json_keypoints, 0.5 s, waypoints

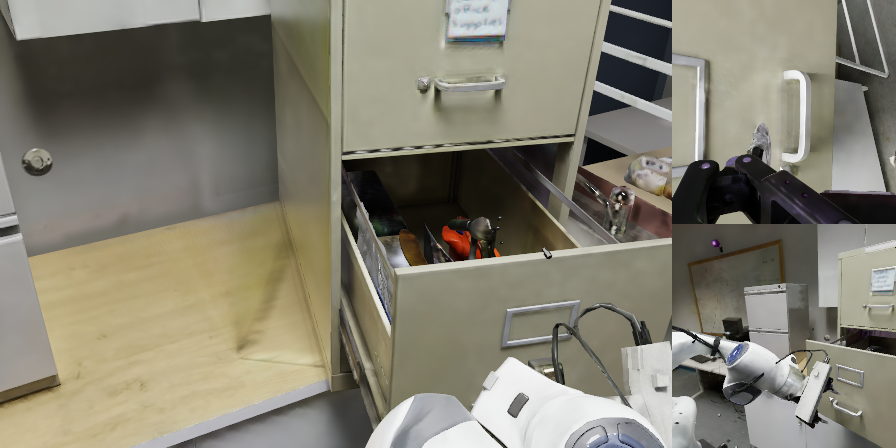R 270 -434 260, 60 -45 -66, -68 15 -72, 88. Camera -127 -5 835, 79 -34 -51, -40 -92 0
{"arm": {"points": [198.0, -380.3, 339.2, 306.5, -442.3, 298.2, 233.0, -426.6, 221.2]}}

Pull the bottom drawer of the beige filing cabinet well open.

{"arm": {"points": [197.3, -378.5, 339.2, 306.0, -440.2, 298.4, 232.8, -424.6, 221.3]}}
